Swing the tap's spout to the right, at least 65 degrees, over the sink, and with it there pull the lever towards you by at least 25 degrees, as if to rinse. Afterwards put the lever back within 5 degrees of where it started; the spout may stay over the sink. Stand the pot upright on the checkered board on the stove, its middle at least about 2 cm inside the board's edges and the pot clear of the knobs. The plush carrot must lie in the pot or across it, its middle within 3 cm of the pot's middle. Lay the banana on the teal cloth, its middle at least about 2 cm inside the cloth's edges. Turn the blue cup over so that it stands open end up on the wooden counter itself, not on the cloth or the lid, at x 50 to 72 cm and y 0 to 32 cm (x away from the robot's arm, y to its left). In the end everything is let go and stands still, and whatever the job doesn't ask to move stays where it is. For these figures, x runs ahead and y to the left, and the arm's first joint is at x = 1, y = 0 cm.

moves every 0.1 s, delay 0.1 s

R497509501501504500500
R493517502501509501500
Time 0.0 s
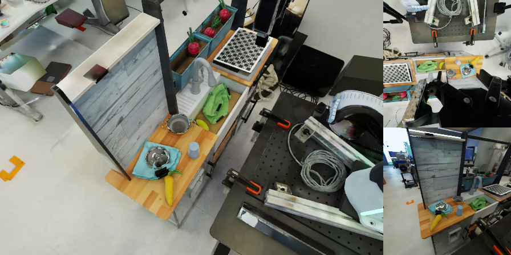C559 R540585350501600493446494416085e631497280

R484539505503520502500
R477558507504529502500
R472573508504536503500
R470581509503539503500
R469583510502541504500
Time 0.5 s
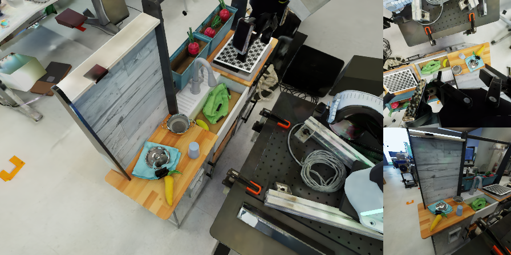C559 R535598352498600497429496430085e627496283

R468583511502542505500
R468582511502542506500
R467581511501542506500
R467581512501542507500
R467582514501542507500
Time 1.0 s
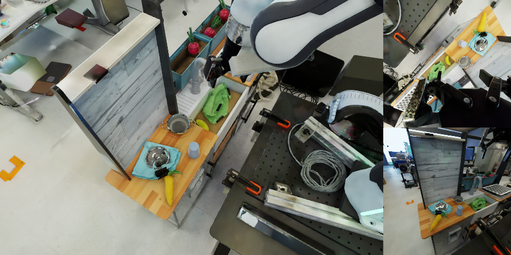C559 R523631356490599505403491479085e606499296

R467583514501541507500
R465584514500541508500
R462584515499541509500
R461585516499540509500
R462583517500539509500
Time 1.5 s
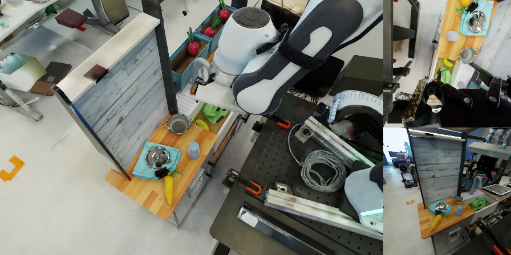C559 R513660359484598511406481529085e583511311

R463580517500538509500
R468564515500530507500
R474549514500523506500
R482528512501514504500
R488512511501509503500
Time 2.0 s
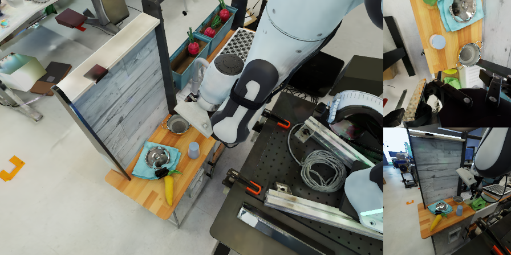C559 R504683361481597516425475561085e563529317

R492502509501505502500
R494498506501504501500
R496497504
R497498503
R498499501
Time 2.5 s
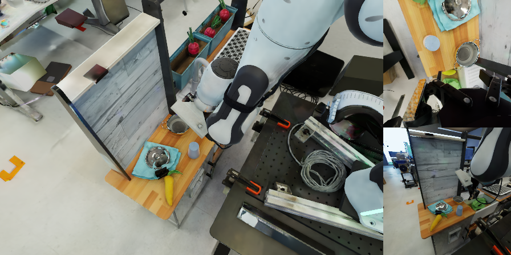C559 R502686364480596519429473565085e560533317

hold
hold
hold
hold
hold
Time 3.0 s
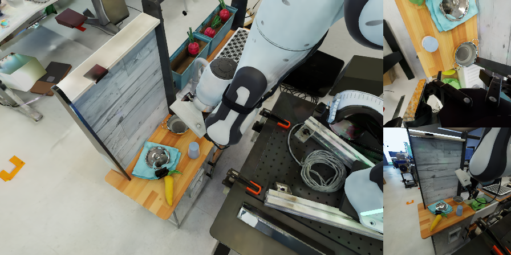C559 R501686364480596519430472566085e559533316

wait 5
R498504500499499500492
R497508500499499500492
R492518500499499500475
R488526500500499500481
R485533500500499500463
R482538500500500501473
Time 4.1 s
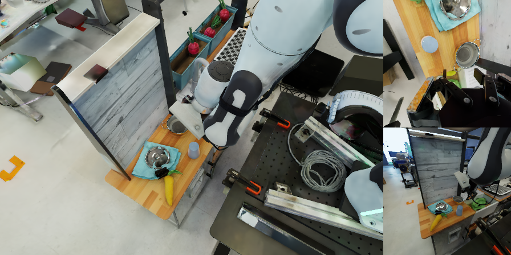C559 R500690364481596519430473566060e557537317

R482540501500500501473
R482541503500500501482
R483541505500500502491
R484541507
R486535507
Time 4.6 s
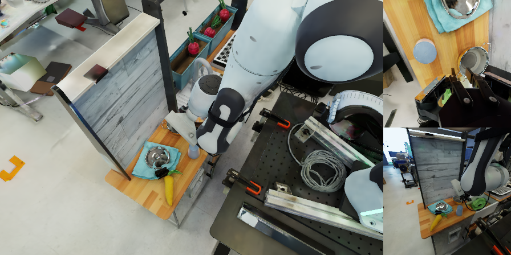C559 R496704365482597519429474565028e552549319

R487529506
R489521506
R490515505500501503500
R493508504500501503500
R495502502
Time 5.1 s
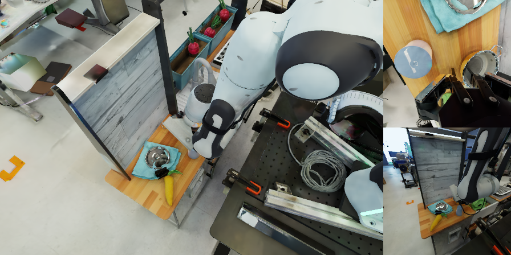C559 R493713366482597519429474565028e549558320

R497500501
R498499500
R498498500
R498497500
R498497500499501502472
R499497499499501502472
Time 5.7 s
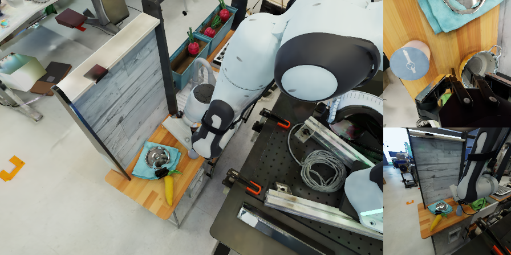C559 R493713367482596519429474565027e549559320

R499497499499500502475
R499497499499500502484
R499497499499500502493
R499497499499500502493
R499497499499500502493
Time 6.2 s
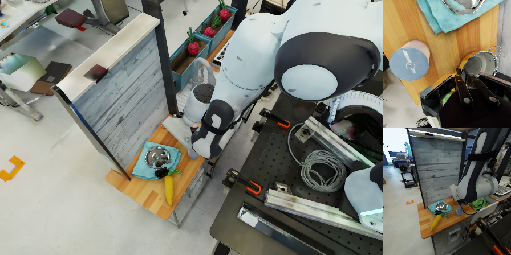C559 R493713367482596519429474566007e549559320

R500497499
R500497499
R501497499
R501498499
R501492499
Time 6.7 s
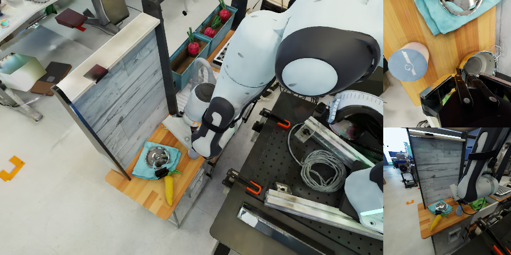C559 R492713367480596518430473566007e550559322

R502487499
R502472499
R503459499
R503451499
R505447498
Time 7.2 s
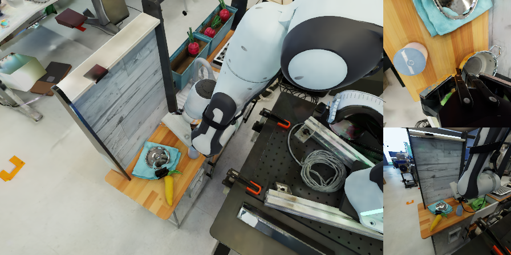C559 R491707367479596519430471566007e551554321

R507456497
R509466497499501497493
R510480497499501497493
R510491498500501496493
R509498499500501497493
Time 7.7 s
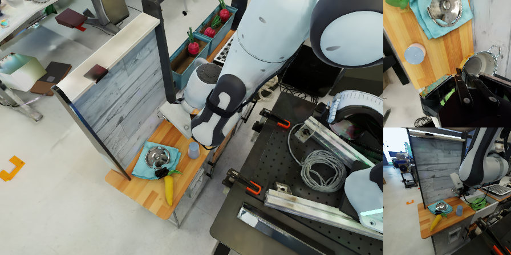C559 R491693367477596519430471565007e555543319

R507500499500501497493
R505500500500501497493
R503499501
R502499501
hold
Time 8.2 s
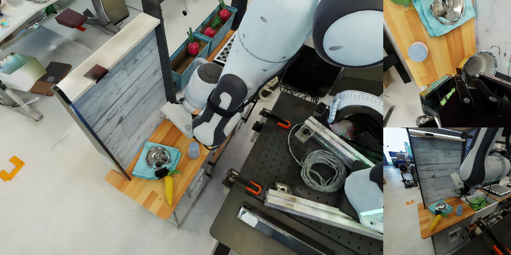C559 R492693367479596518430472566007e555542318

hold
hold
hold
hold
hold
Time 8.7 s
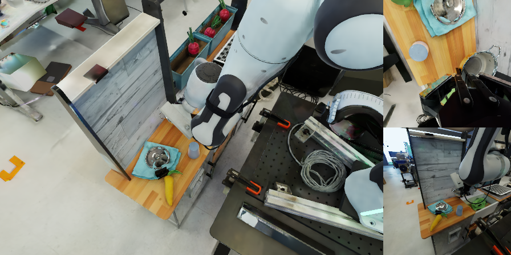C559 R493693366480596519430473566007e555541317

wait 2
R507494501
R515487502
R534470503
R552454504500499500493
R566441505500498500493
R573432503500497501493
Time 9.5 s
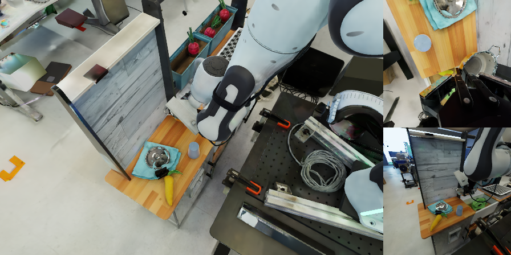C559 R500687369482597519430474566007e560535318

R576430503499496501493
R575431502499496501493
R574437509499495501493
R573444515499495501493
R571452527500494500493
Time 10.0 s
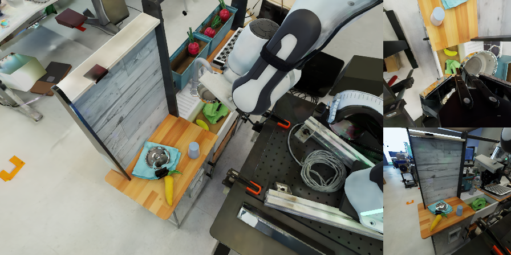C559 R523668374482597518429474566007e579516319

R570459538500494500493
R566467548500494499493
R561474555500494499493
R554483561501495500493
R546490566500495500493
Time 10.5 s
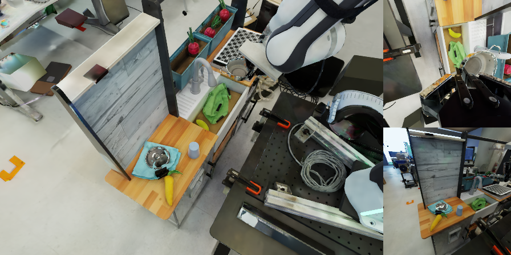C559 R553653390482597516426476563007e603506321

R536500572500495501493
R529508578500495501493
R520521582499496501493
R514532585499496501493
R505544585499496501493
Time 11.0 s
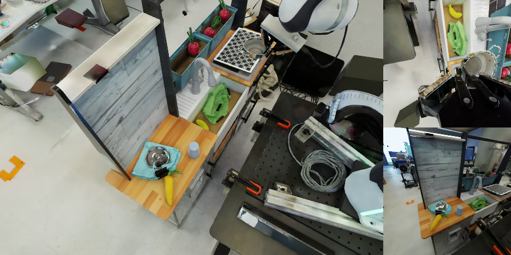C559 R569651415482597515423477559007e611510329

R498552585500496500493
R490561584500496500493
R483567583500497500493
R479571582500497499493
R476573581501497499493
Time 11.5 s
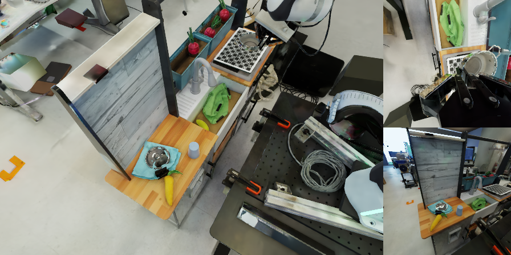C559 R570666440481597512422477558007e610528349

R479571573501497499493
R483568564502497499493
R490561547502498498493
R495555533502498498493
R499549522502499498493
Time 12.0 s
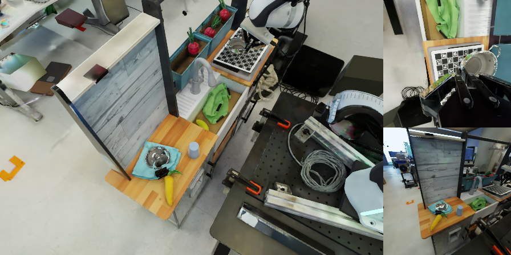C559 R563686459480597511421477556007e605554362

R500544516502499498493
R501536512502499498493
R502529511502499498493
R502520510502499498493
R503514509502499498493
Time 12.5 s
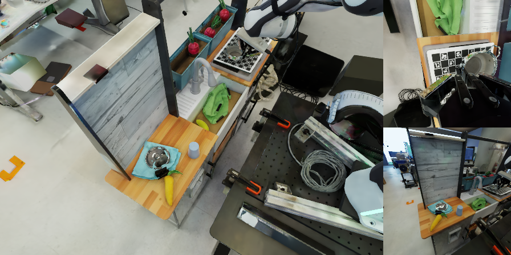C559 R562698462480597511420477556007e604566365

R503510508502499498493
R504509506502499498493
R504509505502499498493
R504510504
R503509504
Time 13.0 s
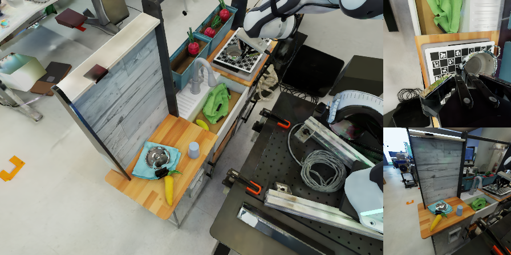C559 R563699463480597511420477555007e604568365

R502507503
R501504503
R500501503
R499498503
R499498502
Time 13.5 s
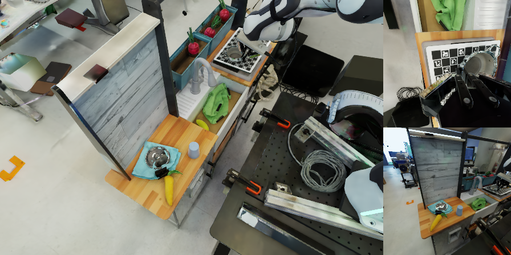C559 R563701464481597512419478554007e604570365

hold
hold
hold
R501500498
R501500498
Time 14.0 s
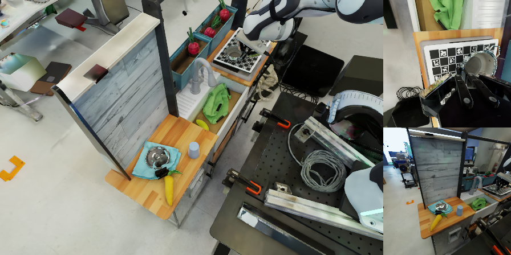C559 R563701464481597513420477555007e603570365

R501500498
R501500498
R501500498
R501500498
R500500498
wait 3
R500498500
R500498500500500500521
R500498499500500500521
R500498499500500500520
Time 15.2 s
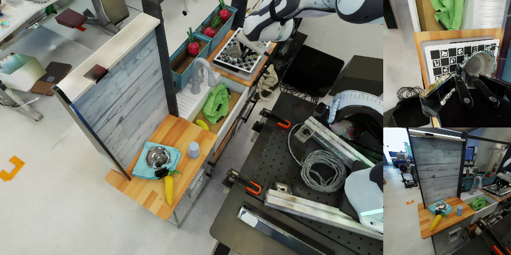C559 R563701464481597513420477555012e603570365

R500498499499500500511
R500499499
R500499498
R500499498
R500499498
R500500498
R500500498
hold
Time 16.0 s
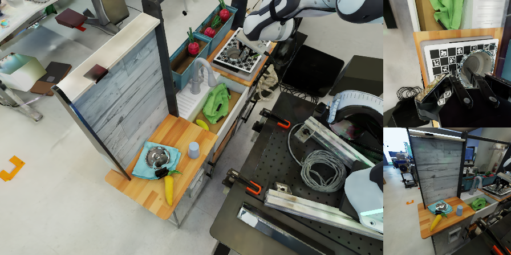C559 R563701464481597513420477555028e603570365

hold
R502493499
R503486498
R506472492501499500500
R508461485501498499500
